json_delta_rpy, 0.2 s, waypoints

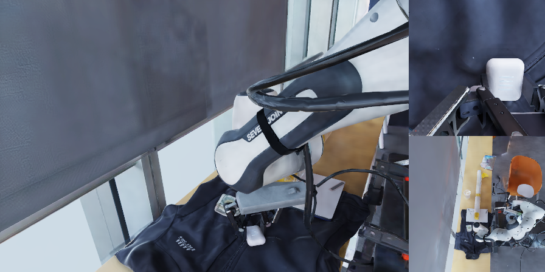R 563 172 38, 0 1 -100, 68 73 0, 43. Camera 338 604 514, 58 -71 -41, -79 -60 -7

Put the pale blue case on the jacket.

{"arm": {"position": {"x": 1.3, "y": -0.4, "z": -1.5}, "rotation": {"roll": -0.3, "pitch": -0.5, "yaw": -0.5}, "grip": 0.03}}
